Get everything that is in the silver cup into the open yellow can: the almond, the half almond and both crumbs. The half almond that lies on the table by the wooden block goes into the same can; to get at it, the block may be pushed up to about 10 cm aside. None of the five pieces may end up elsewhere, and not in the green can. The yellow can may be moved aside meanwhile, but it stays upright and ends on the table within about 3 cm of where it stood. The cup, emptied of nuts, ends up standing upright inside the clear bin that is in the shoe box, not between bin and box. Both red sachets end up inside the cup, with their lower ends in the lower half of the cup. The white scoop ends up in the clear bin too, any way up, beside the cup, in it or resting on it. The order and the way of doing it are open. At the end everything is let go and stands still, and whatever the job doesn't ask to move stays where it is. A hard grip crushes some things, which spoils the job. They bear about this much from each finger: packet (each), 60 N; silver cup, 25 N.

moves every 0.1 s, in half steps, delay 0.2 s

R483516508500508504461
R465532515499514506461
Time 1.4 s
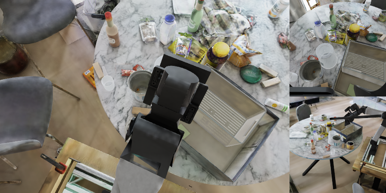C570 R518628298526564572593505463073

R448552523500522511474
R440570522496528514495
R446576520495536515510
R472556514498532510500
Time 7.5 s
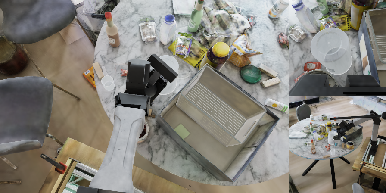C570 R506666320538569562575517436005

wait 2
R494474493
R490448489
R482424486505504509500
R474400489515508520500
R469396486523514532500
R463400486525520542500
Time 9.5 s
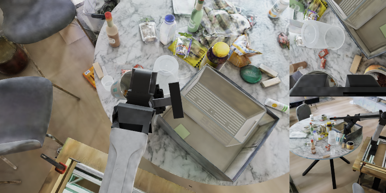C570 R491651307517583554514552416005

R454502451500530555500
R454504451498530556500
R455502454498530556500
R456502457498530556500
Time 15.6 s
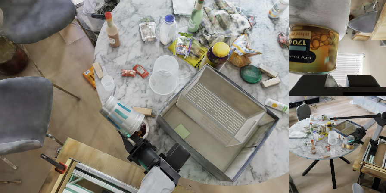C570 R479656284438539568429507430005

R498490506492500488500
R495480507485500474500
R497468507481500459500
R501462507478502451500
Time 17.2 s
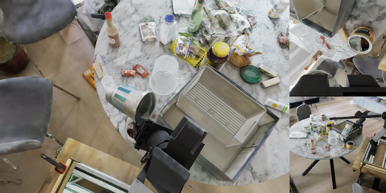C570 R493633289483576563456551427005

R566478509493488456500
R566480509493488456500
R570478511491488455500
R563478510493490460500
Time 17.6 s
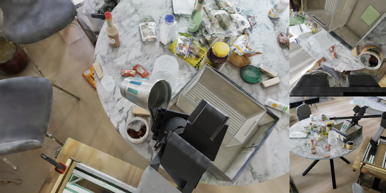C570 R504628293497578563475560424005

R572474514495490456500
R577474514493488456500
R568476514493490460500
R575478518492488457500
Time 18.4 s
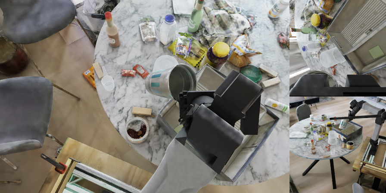C570 R523622299516578561509560421005

R571484518492490459500
R579490519490488458500
R586492522488488453500
R576490520492490459500
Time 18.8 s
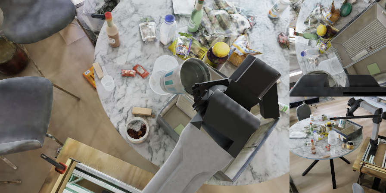C570 R533621302524577559524554419005

R582496523491490457500
R587500525487488455500
R580494526490490458500
R579500528492490459500
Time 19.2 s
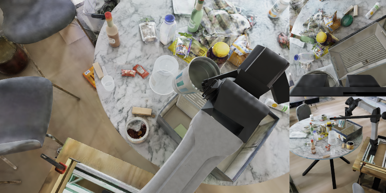C570 R542623304531576557538544419005

R569502521490492463500
R567500521492492464500
R563498521493494466500
R549494517497496472500
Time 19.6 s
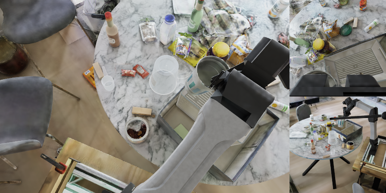C570 R551626307538575554550533420005

R543492517497498477500
R539492517499500478500
R537494516500500480500
R535496515499500482500
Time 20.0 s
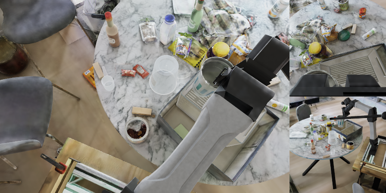C570 R557629308542573553556525421005

R533500514498500484500
R533504514498500484500
R531502514498502484500
R526498511499502487500
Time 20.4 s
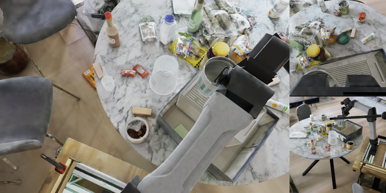C570 R560629309545572553559521422005

R520498509500502489500
R517500507500504491500
R515500506501504494500
R515500506501504494500
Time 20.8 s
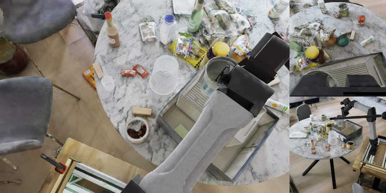C570 R562630310547571553560519422005

R515500506501504494500
R510500507500504496500
R507500503
R504498500
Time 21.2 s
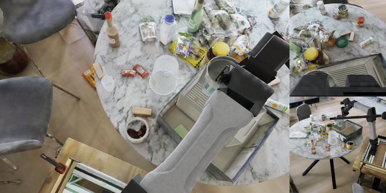C570 R563630310548570553559518422005

R502496501
R499494502
R499494502
R499494502
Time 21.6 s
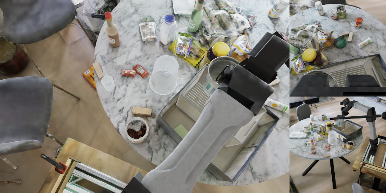C570 R564630310550570551559517421005

R499494502
R499496502
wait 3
R496522500
R491544500
R491566500
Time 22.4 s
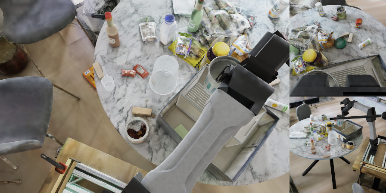C570 R564630311550569552559517421005

R488570497
R493556501507500494500
R498544504511500490500
R499538506514500489500
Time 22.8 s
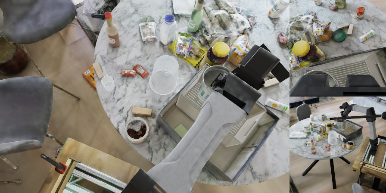C570 R563645310547574548558515420005

R503534508514500489500
R505512509513500490500
R503508508510500491500
R503506508510500491500
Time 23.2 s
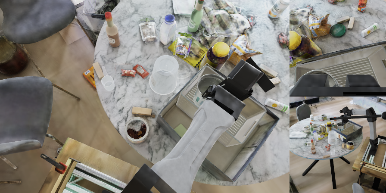C570 R562656309547574549558515420005

R498512504508500492500
R494518498504500495500
R496514498504500495500
R498510499506500496500
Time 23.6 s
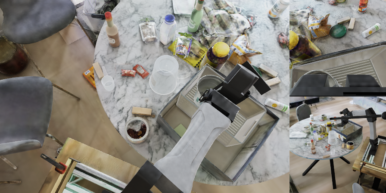C570 R563660310549571551559516421005

R496508498
R494510498
R494512498
R493514495
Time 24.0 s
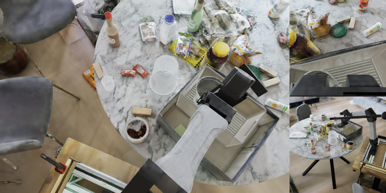C570 R563662311549570552559517421005

R493514495
R492514494
R493510495
R493508495
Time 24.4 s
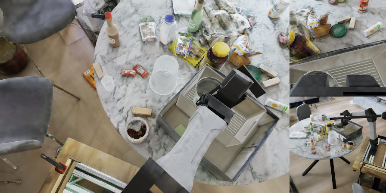C570 R564664311550569552559517421005

R492508494499500502526
R492508492499500502526
R492508492499500502517
R492508492
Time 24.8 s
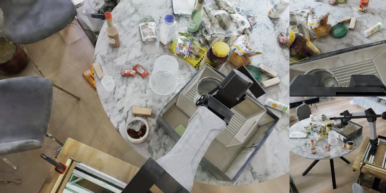C570 R564664311550569553559517421023

R493504495
R496496498
R497490501
R499490502
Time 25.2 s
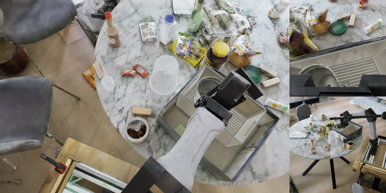C570 R563666310549570552559517421030

R499490502
R500492500
R500494500
hold
hold
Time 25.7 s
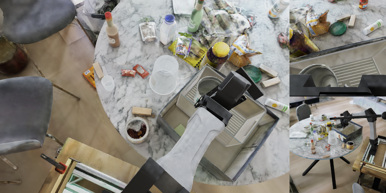C570 R563665310550569552559517421030

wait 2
R493474495
R487448490
R475424487496496498500
R468406488496492498500
R452414490490478493500
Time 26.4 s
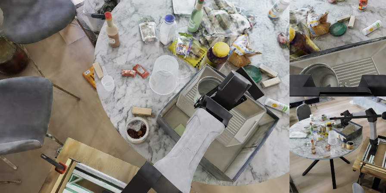C570 R562662309550569552559517421030

R434434486482464492500
R421462485473454492500
R418478488468450493500
R421486492468448493500
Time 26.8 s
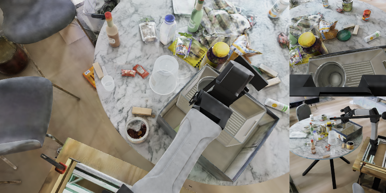C570 R555648309548567557567513427030

R422488494468446493500
R425490496468446493500
R426490499469446491500
R429496497469446491500
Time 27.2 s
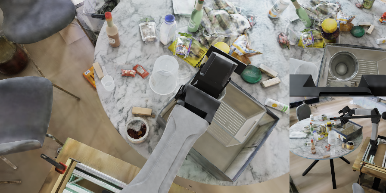C570 R543646309536573558584503446030

R429502497468446493500
R432508496467446495500
R434512497467446495500
R435522500467446495500
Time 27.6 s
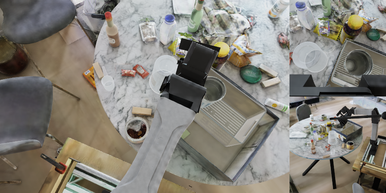C570 R531644309524578557595493470030

R435532498465446496500
R438538497462448497500
R440538498463448495500
R445540496463448495500
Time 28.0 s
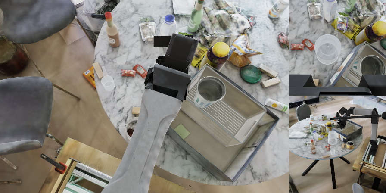C570 R521644310512584553599488497030

R449542493463446495500
R455546489462446497500
R460550487462448497500
R465556480462448497500
